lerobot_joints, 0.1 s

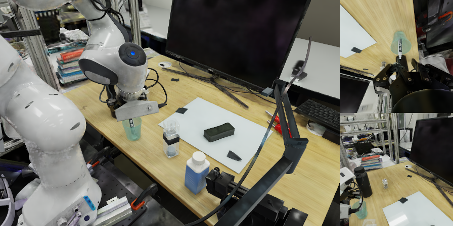R joints 1 -23 17 -174 84 150 -123, 308 131 135, 21 48 -85, -90 44 3, 45. Camera -95 -460 645, 59 53 -60, 67 -74 0
{"j1.pos": 1.3, "j2.pos": -22.8, "j3.pos": 17.5, "j4.pos": -173.7, "j5.pos": 83.9, "j6.pos": 149.7, "j7.pos": -122.7, "grip.pos": 52}

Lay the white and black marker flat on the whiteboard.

{"j1.pos": 0.7, "j2.pos": -18.7, "j3.pos": 17.7, "j4.pos": -171.8, "j5.pos": 85.6, "j6.pos": 152.7, "j7.pos": -126.7, "grip.pos": 52}
